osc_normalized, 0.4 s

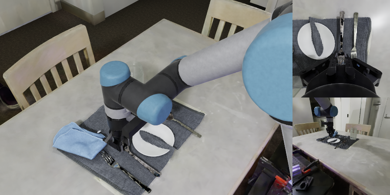R 567 119 44, -3 0 -100, 0 100 0, 21. Camera 161 497 803, 45 -54 -71, -77 -63 0

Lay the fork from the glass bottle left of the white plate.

[0.001, -0.003, -0.015, 0.000, 0.000, 0.000, 1.00]
